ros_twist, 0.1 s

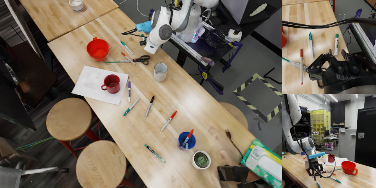R 304 -80 49, -18 -56 -81, -95 30 0, 46. Camera 886 531 962, -30 -34 -89, -75 66 0

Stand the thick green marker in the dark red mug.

twist: {linear: {x: -0.016, y: -0.023, z: -0.004}, angular: {x: 0.02, y: 0.02, z: -0.23}}
gripper: {position: 0.046}
